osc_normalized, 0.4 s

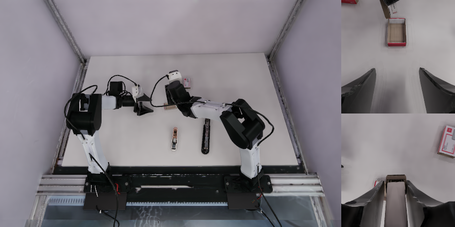R 422 16 97, 82 29 -50, 33 -94 -1, 26. L 392 135 50, 15 -95 -26, -99 -16 0, 60. Camera -167 -6 957, 49 3 -87, 0 -100 -3

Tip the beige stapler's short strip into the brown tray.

[0.013, 0.008, -0.031, 0.003, -0.015, 0.006, 1.00, 0.000, 0.000, 0.000, 0.000, 0.000, 0.000, -0.39]
